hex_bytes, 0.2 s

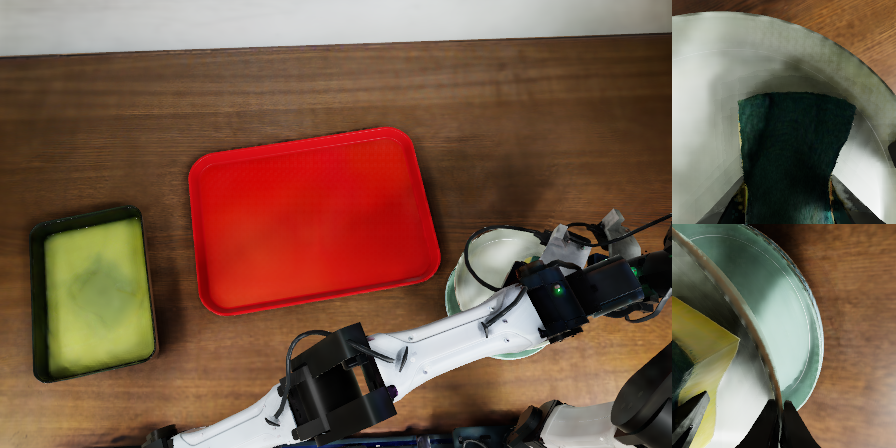R 361 812 203, -35 93 4, 93 35 -10, 3. L 298 807 212, 23 89 39, 90 -4 -44, 36. Camera 909, 0 93 36, 100 0 0

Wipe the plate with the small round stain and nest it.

8017FF7FC800800800FFF84777782D81D7E1832A80
